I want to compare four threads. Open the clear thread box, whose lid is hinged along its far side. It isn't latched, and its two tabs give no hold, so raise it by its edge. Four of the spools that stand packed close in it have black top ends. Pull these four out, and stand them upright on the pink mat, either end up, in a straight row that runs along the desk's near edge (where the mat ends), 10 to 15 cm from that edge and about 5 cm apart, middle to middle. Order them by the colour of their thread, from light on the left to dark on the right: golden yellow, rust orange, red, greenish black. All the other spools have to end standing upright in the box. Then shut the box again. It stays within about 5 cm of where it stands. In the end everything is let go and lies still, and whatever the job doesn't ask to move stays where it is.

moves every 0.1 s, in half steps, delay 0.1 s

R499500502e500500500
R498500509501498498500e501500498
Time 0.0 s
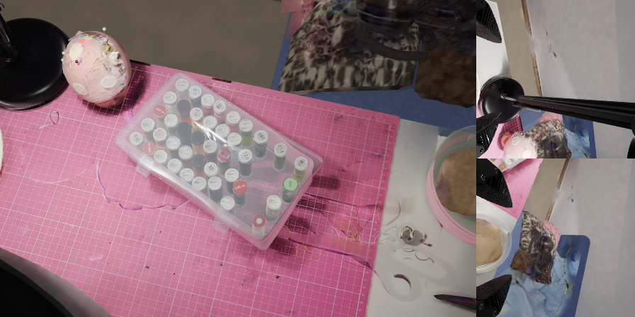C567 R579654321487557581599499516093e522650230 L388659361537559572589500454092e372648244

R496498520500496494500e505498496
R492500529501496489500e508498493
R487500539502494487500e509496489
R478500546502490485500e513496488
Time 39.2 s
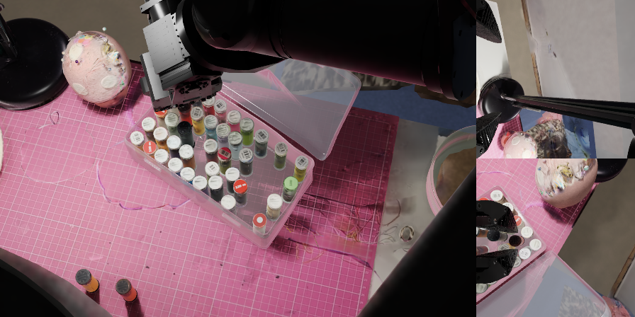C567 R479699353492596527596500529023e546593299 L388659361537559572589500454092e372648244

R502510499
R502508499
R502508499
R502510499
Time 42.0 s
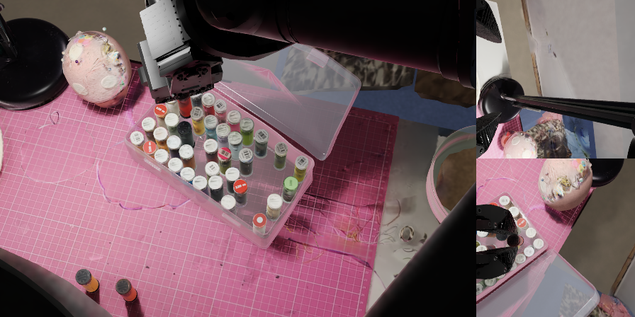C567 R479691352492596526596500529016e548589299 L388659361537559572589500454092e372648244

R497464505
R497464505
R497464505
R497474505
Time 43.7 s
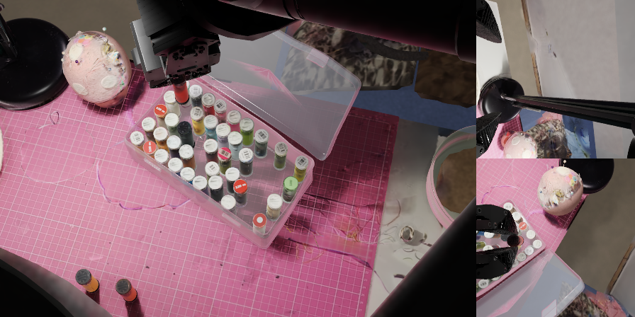C567 R478682351492596527595500530016e550585298 L388659361537559572589500454092e372648244

R501516412500478492500e519496486
R498516390500474492500e523494480
R496512368498470494500e529492477
R494506354497470497500e530492474
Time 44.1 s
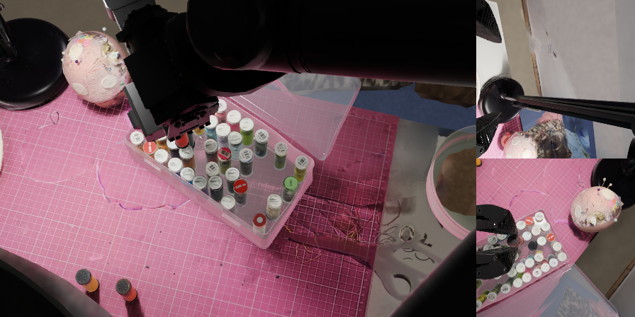C567 R478685333492596526589495545016e554584295 L388659361537559572589500454092e372648244

R492496348498470501500e531492472
R489488351497472503500e529492472
R487480360495474506500e526494474
R487476381496480507500e522494477
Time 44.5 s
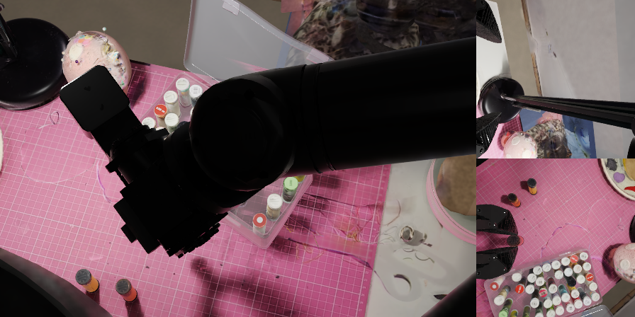C567 R476683304486596523578496562016e560582290 L388659361537559572589500454092e372648244

R491478407496486507500e518496482
R495486443497492503500e509498489
R499494477e503500497
R500500494
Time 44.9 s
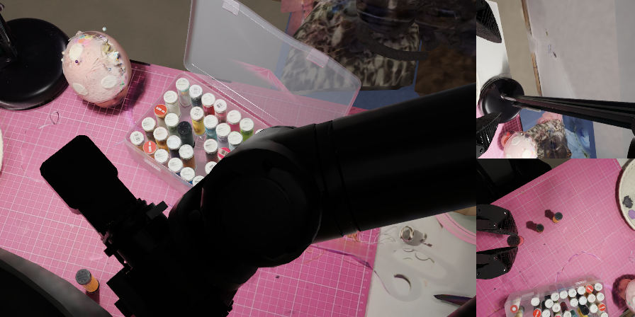C567 R474679289481596520572500569016e563581286 L388659361537559572589500454092e372648244

hold
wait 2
R499514498
R499526498
R501534498
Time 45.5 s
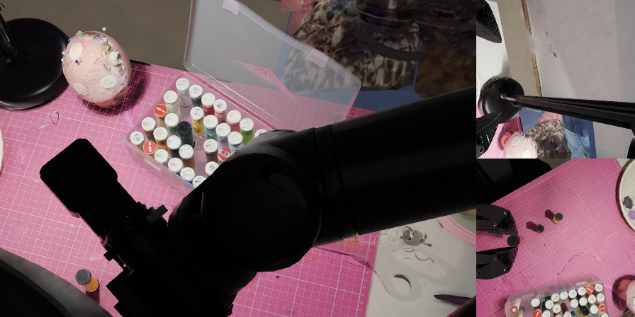C567 R474680288481596520572500569016e563582286 L388659361537559572589500454092e372648244

R501534498
R501530498
R501530498
R499530498
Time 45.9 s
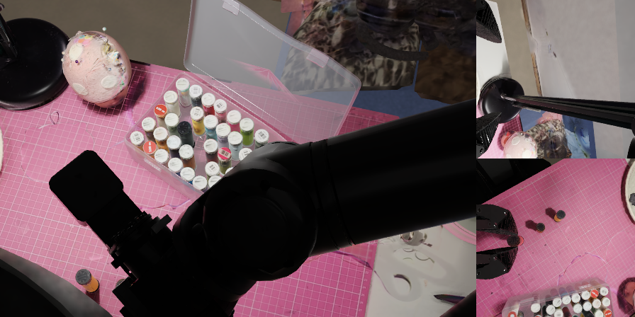C567 R474686289481596520572500569016e562586287 L388659361537559572589500454092e372648244

R499532496
R499532496
R501530496
R501530498
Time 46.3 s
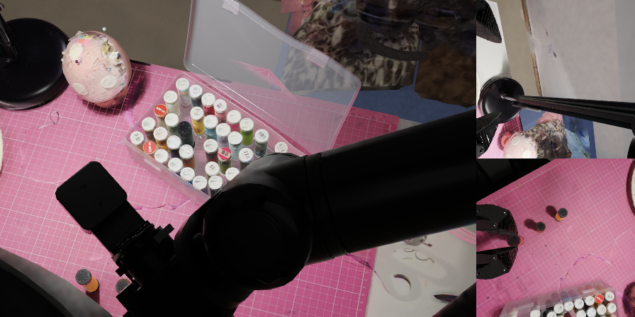C567 R474692288481596520572500569016e561590287 L388659361537559572589500454092e372648244

R501532498
R501534498
R501532498
R501528498
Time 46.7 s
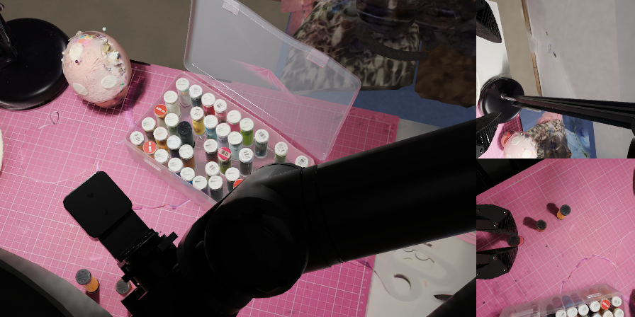C567 R474698288481596520572500569016e560593287 L388659361537559572589500454092e372648244

R499524498
R499518498
R499514498
R500512500
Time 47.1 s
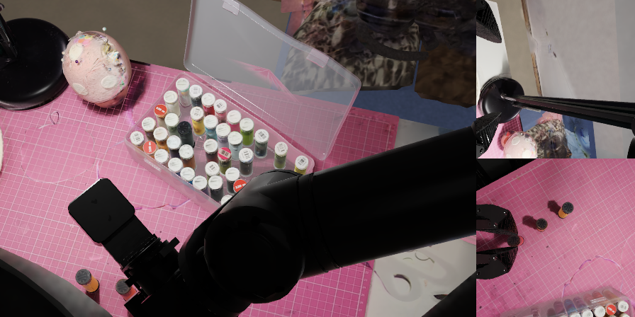C567 R474701288481596520572500569016e559595287 L388659361537559572589500454092e372648244

R500510500
R500506500
R499504498
R499504498500498500514
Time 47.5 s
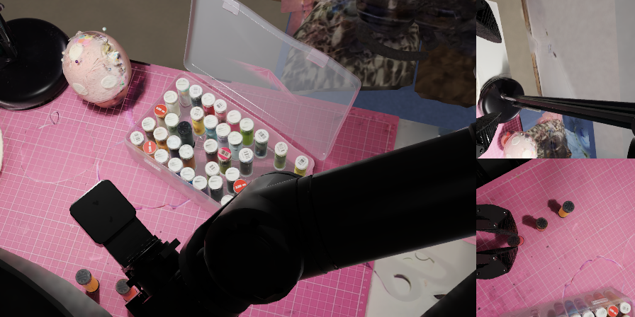C567 R474702288481596520572500569016e559596287 L388659361537559572589500454092e372648244

R499504498500498500507
R502502499
hold
hold
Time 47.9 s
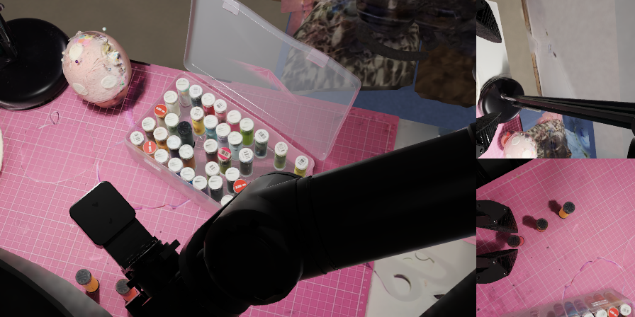C567 R474703288481596520572500570023e559596287 L388659361537559572589500454092e372648244

hold
R500494500
R500490500
R501478502
R499470502
R497466505
R497466503
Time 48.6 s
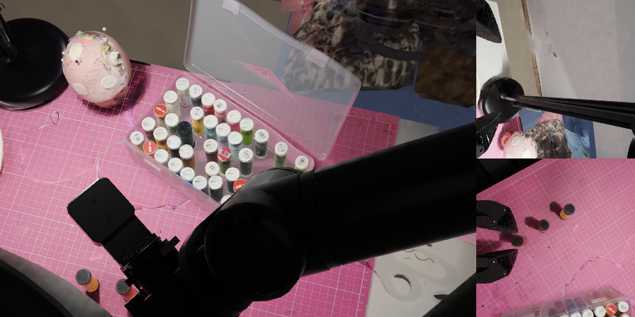C567 R475699288481596519572500570023e560594287 L388659361537559572589500454092e372648244

R497468505
R497480505
R499492504
hold
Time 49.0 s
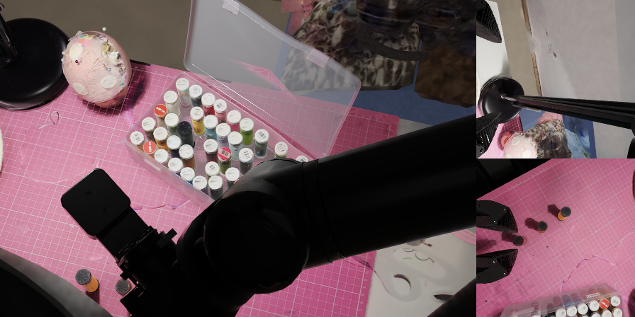C567 R474695288481596519572500570023e561591287 L388659361537559572589500454092e372648244

R498496501
R498496501
R498496501
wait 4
R503504511499502498500e498502501
R510512541500508494500e493504506
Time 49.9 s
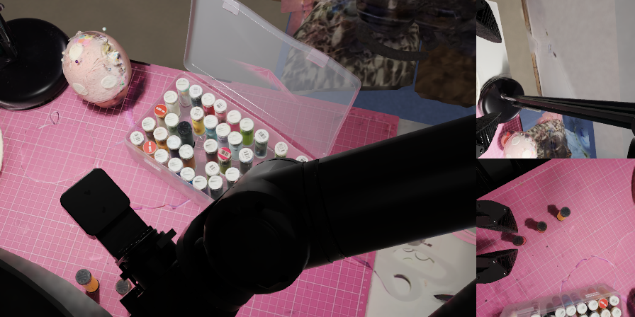C567 R474694288481596520572500570023e560591287 L388659361537559572589500454092e372648244

R521522584503518489500e485508513
R524524616502526487500e479510519
R524518637500532487500e471512523
R519506647500538492500e468514526
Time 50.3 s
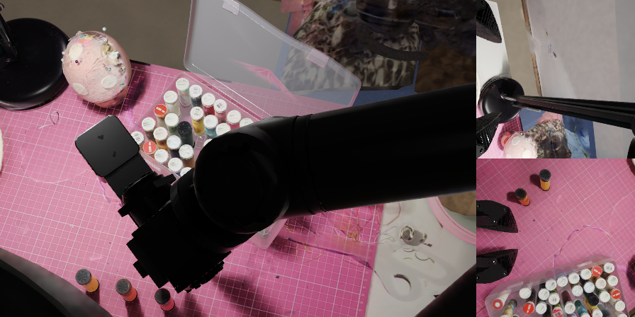C567 R479698305492597521580494559023e557593290 L388659361537559572589500454092e372648244

R510494645496540495500e466516525
R502484631494542500500e466518525
R492478613492540507500e468516520
R490476591490534509500e474512516
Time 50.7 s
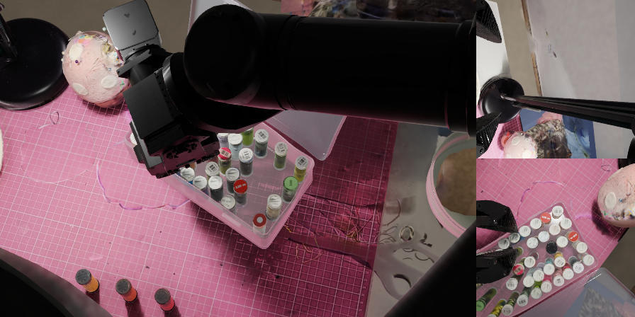C567 R481696332500598518594494535023e551595295 L388659361537559572589500454092e372648244

R489478568492528509500e479510513
R491486540496516507500e487508506
R496498514499506502500e496504501
R498504501
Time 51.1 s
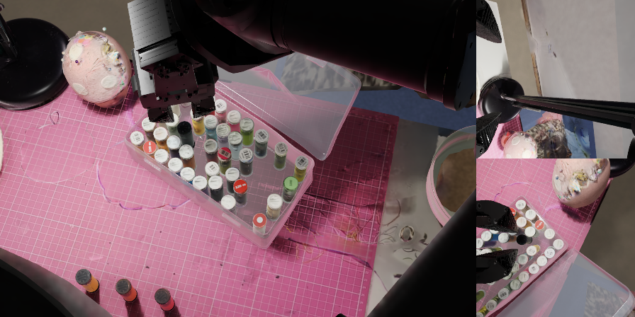C567 R480692344498599514598500519023e548597297 L388659361537559572589500454092e372648244

R499504496
R499504498
R499504498
R501504498
R501504498
hold
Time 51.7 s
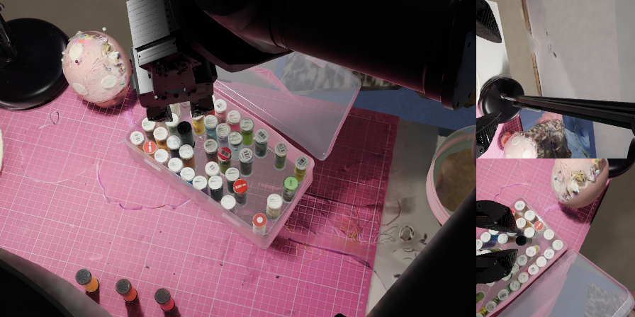C567 R479692344497599514598500519023e547597297 L388659361537559572589500454092e372648244

hold
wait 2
R500512500500502500500
R499524498500504500500
R499532496500506500500
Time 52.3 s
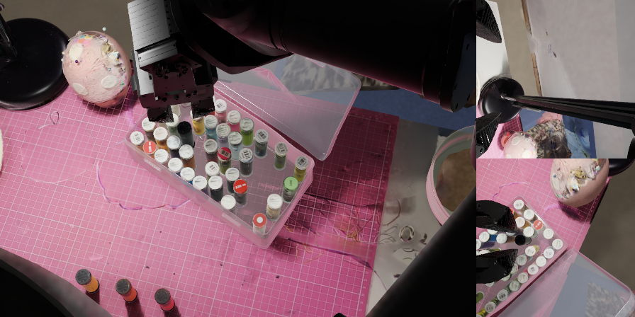C567 R479694344498599514598500518023e547598297 L388659361537559572589500454092e372648244

R499530496500506500500
R499526496498504501500
R499518498
R500512500
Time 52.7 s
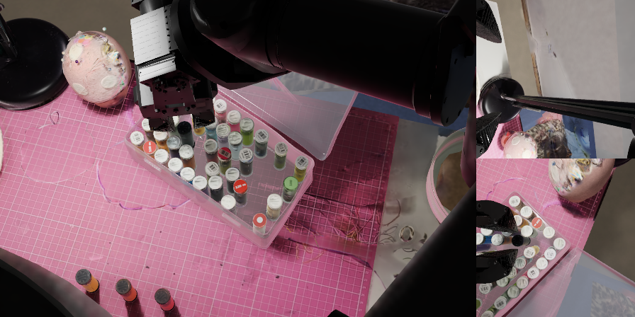C567 R479699343498599514599500514023e546601297 L388659361537559572589500454092e372648244

R500508500
R499506498
R500506500
R500506500
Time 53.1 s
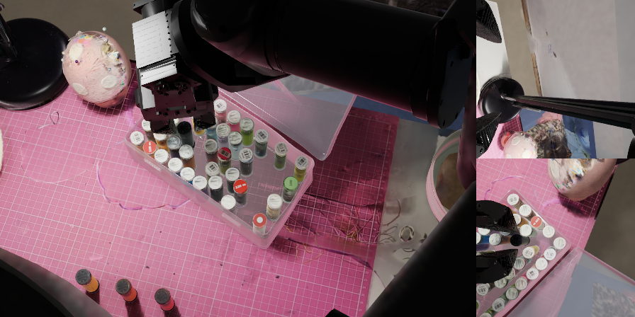C567 R479701343498599513599500514023e546601297 L388659361537559572589500454092e372648244

R500506500
R498506501
R498504501
hold
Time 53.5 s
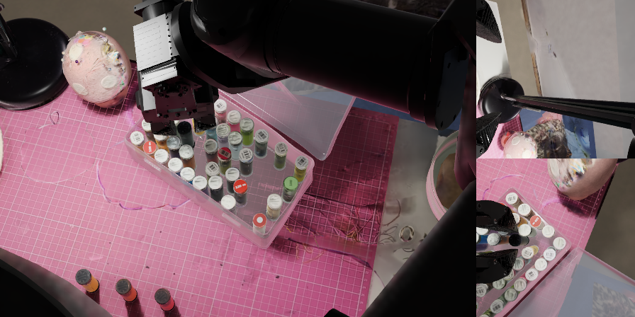C567 R479702343498599513599500514023e545602297 L388659361537559572589500454092e372648244

R500500500500500500494
R500500500500500500494
R500500500500500500488
R500500500500500500489
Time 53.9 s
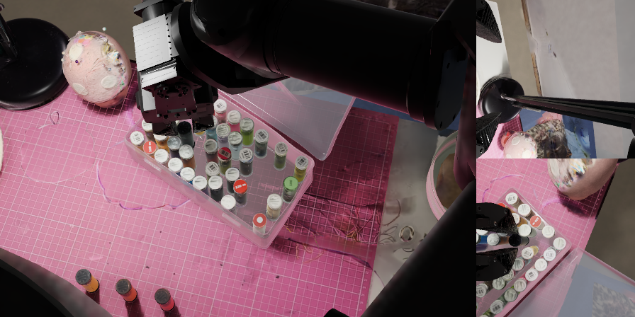C567 R479702343498599513599500514018e545602297 L388659361537559572589500454092e372648244

R500500500500500500491
R500500500500500500491
R500500500500500500494
R500500500500500500504
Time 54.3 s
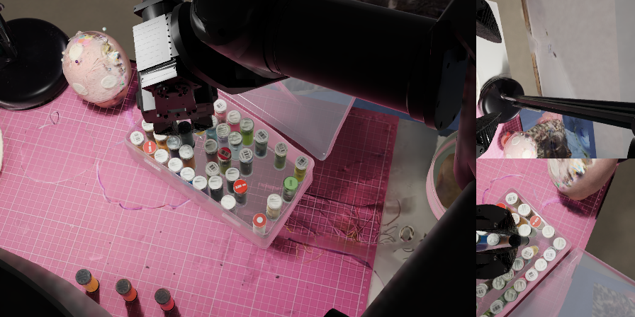C567 R479702343498599513599500514016e545602297 L388659361537559572589500454092e372648244

R500494500
R500488500
R498476501
R501468502
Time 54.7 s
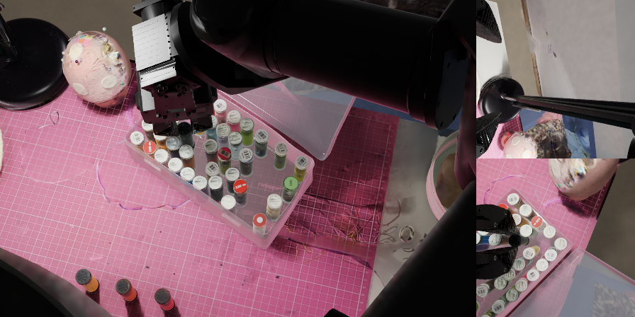C567 R479701343498599513599500514016e546601297 L388659361537559572589500454092e372648244

R499464504
R499466504
R499464504
R499464504
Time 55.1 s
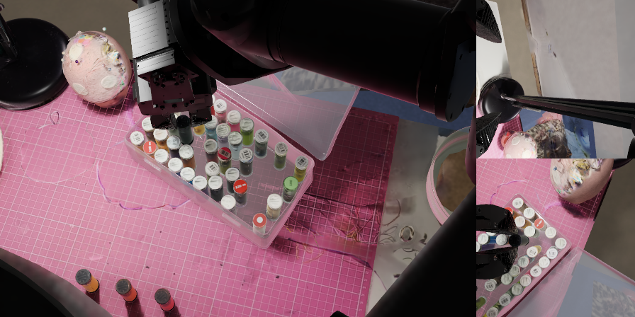C567 R479696343498599513599500514016e547599297 L388659361537559572589500454092e372648244

R499464504
R499476502
R499476504
R501472502
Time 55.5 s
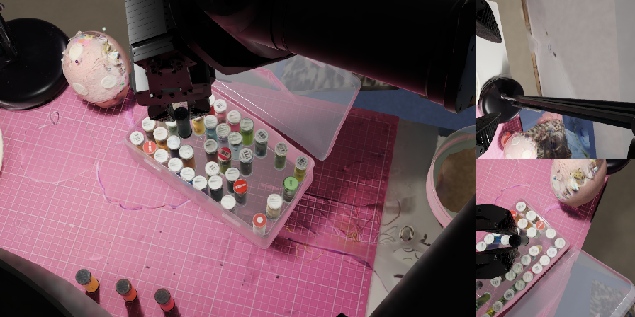C567 R479691343498599513599500514016e548597297 L388659361537559572589500454092e372648244

R499464504
R499464504
R499464504
R501464504
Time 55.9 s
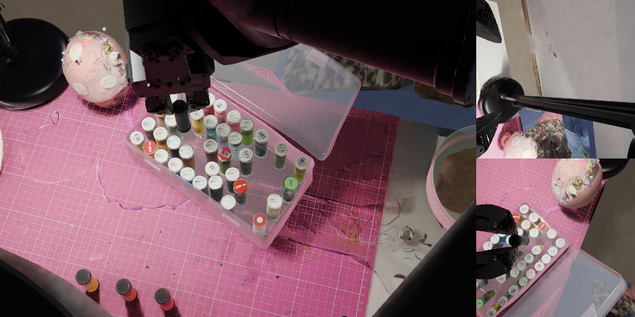C567 R479685343498599513599500514016e549594297 L388659361537559572589500454092e372648244

R501464502
R499476502
R499488504
R501496502
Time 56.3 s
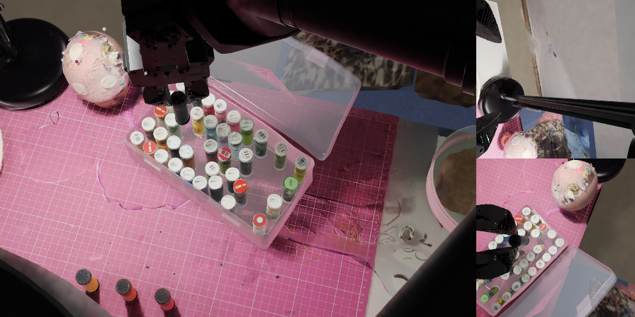C567 R479680343498599513599500514016e550592297 L388659361537559572589500454092e372648244

R499496502
R499496502
R501496502
R501496502
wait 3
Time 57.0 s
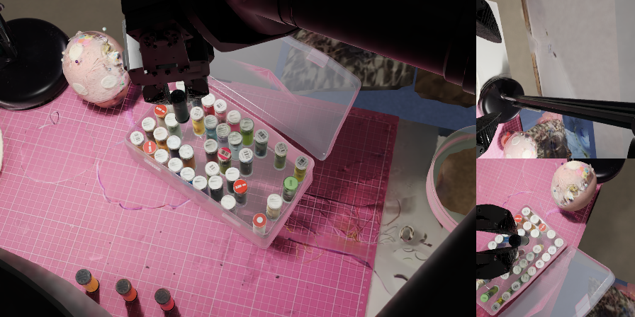C567 R479680343498599513599500514016e550592296 L388659361537559572589500454092e372648244

hold
R502502493e505500496
R512510476503498497500e516500489
R526518453504496493500e525498480
R535526421501492489500e535496471
R535526400501490489500e541494463
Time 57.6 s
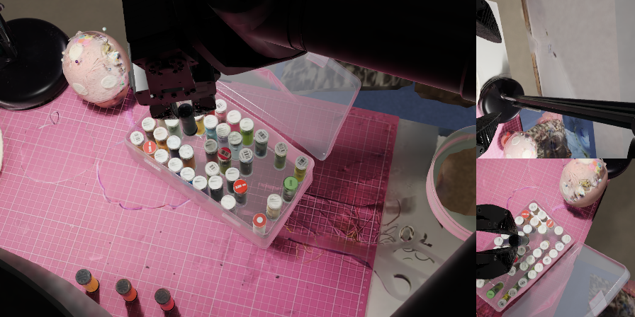C567 R483682337501599516599497516016e554592293 L388659361537559572589500454092e372648244

R530522378500490494500e545494455
R524512363499490496500e550494450
R518502357496492501500e547494446
R503490357495492506500e542492446
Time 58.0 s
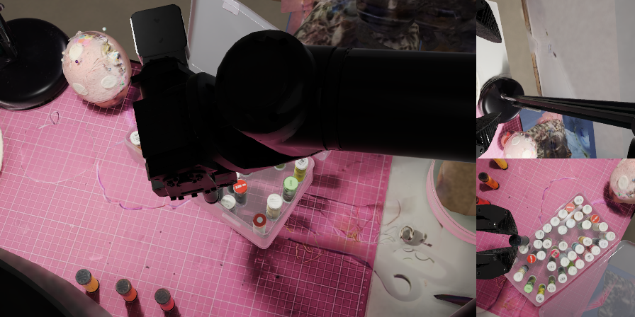C567 R488685314504598517597492521016e563590285 L388659361537559572589500454092e372648244

R496480368496496507500e537494449
R490474384495498510500e529494456
R490476409494498508500e521496465
R492484446e511498480
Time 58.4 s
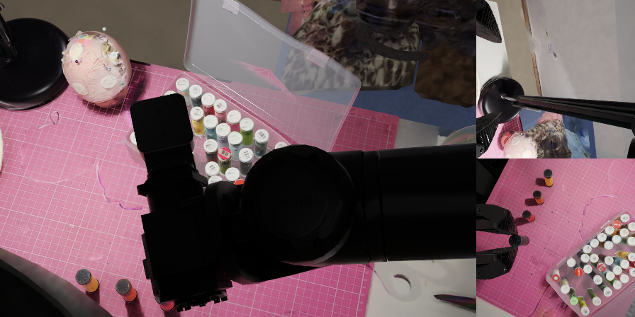C567 R487680290498599515597498524016e570589275 L388659361537559572589500454092e372648244

R495496476e504500493
R500502492
R501502496
hold
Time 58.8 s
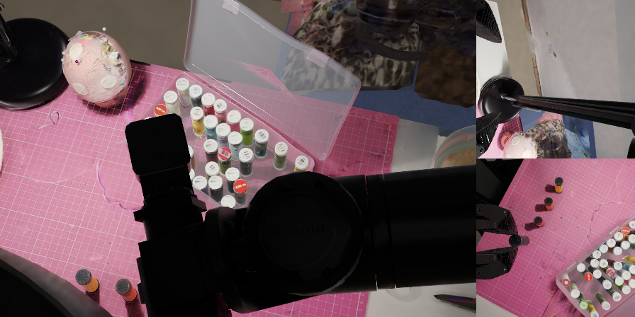C567 R487679285497599514597500524016e571589273 L388659361537559572589500454092e372648244

hold
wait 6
R500512500
R500524500
R500532500
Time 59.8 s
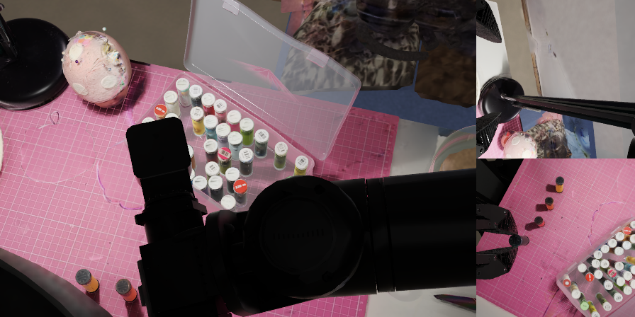C567 R487680285497599514597500524016e571590273 L388659361537559572589500454092e372648244

R500532500
R500528500
R500528500
R500530500
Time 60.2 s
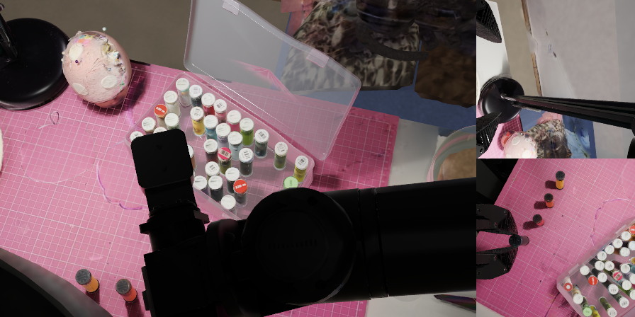C567 R487686285497599514597500524016e570593274 L388659361537559572589500454092e372648244

R500532500
R499532498e493504511
R500530500e493502511
R502528501
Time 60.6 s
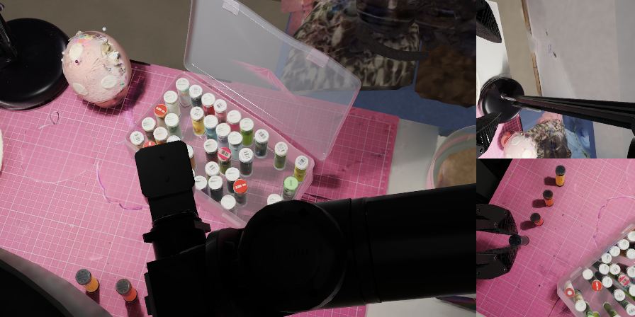C567 R486692284497599513597500524016e569595275 L388659361537559572589500454092e372648244

R503526503
R501524498
R500522500
R498522501
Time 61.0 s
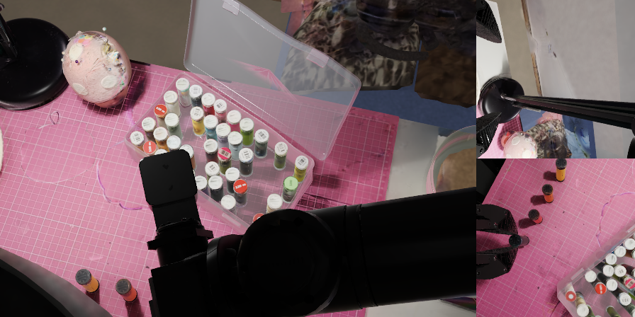C567 R487697285497599514597500524016e568597276 L388659361537559572589500454092e372648244

R501520502
R500518500
R500516500
R500510500
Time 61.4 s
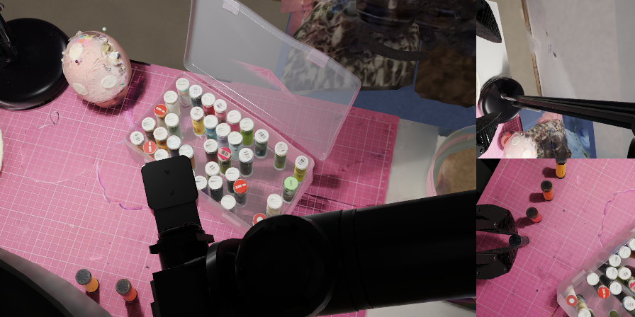C567 R487700285497599514597500524016e567598276 L388659361537559572589500454092e372648244

R500510500
R499510502
R501508502
R501506502
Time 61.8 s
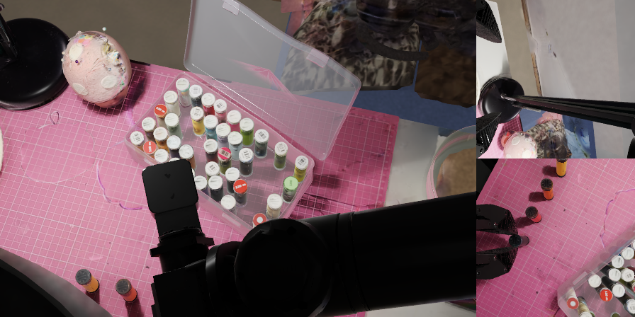C567 R487702285497599513597500524016e566599276 L388659361537559572589500454092e372648244

R501508502
R500506500
hold
R501502502501500502540
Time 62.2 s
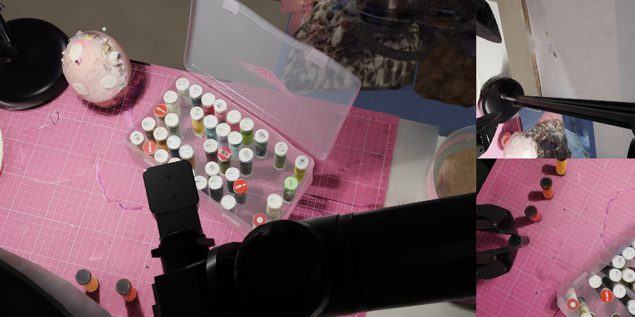C567 R487703285497599514597500524016e566600276 L388659361537559572589500454092e372648244

R501502502501500502540
R502502501500500500536
R501500502500500500518
R501500502500500500507
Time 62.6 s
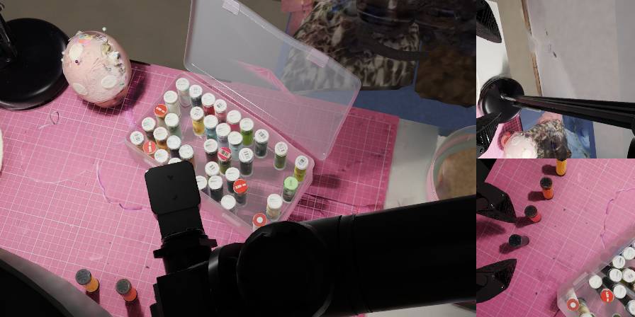C567 R487703285496599514597500524055e566599276 L388659361537559572589500454092e372648244

hold
hold
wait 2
R498494501
R498490501
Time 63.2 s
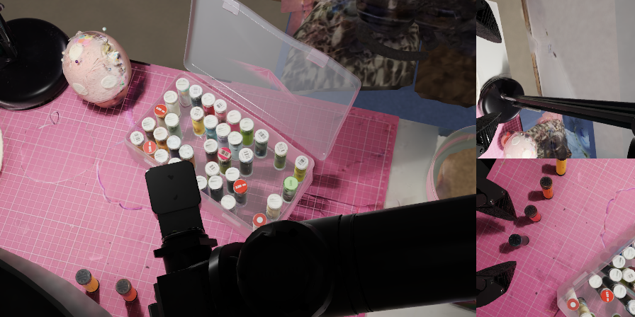C567 R487703285497599513597500524059e567599276 L388659361537559572589500454092e372648244

R498480501
R498472501
R498482501
R498492501
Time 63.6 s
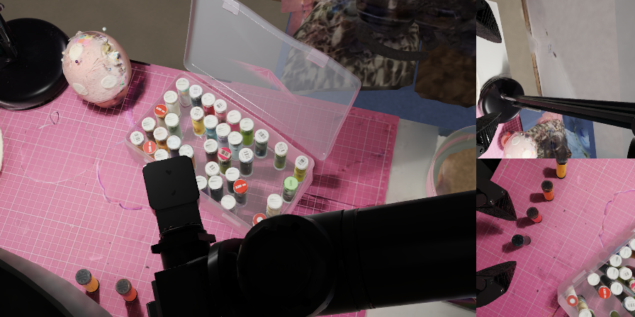C567 R487700285497599513597500524059e567598276 L388659361537559572589500454092e372648244

hold
hold
R502496512504496501500e501496502
R505490544515486500500e502484506
R509482587529474498500e503468510
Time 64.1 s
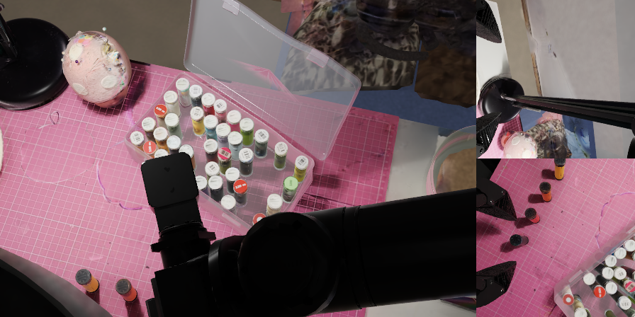C567 R487699287496599516596500527059e567596276 L388659361537559572589500454092e372648244

R521472625542464494500e504454513
R531460647549456490500e506440513
R546448655549450481500e505432511
R562438659548450471500e504430507
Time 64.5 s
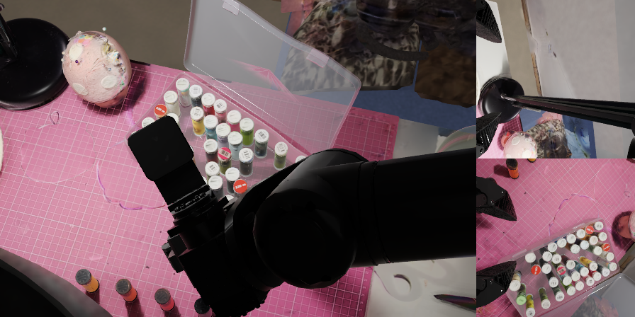C567 R490692312491590542584483552059e568587278 L388659361537559572589500454092e372648244

R574428657546456465500e503432503
R578424642541464463500e502436499
R576424621535472463500e501446496
R563436592524480470500e501458496
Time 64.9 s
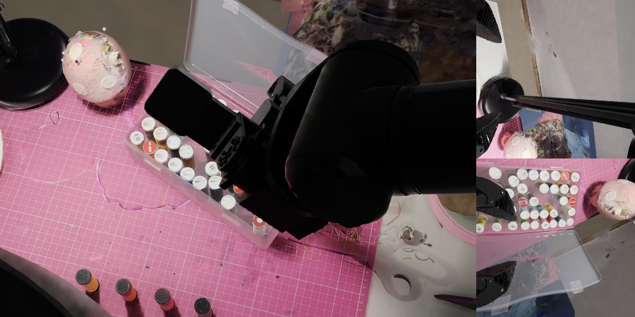C567 R504678342495575566556447564059e569575279 L388659361537559572589500454092e372648244

R539458555515490481500e501474496
R519482521506498492500e499490498
R505498503
hold
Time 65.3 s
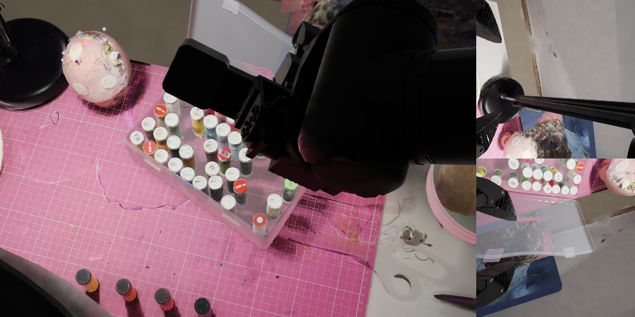C567 R511671351498569573545436562059e569570279 L388659361537559572589500454092e372648244

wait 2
R503508510
R501516518
R499522519
R497524518
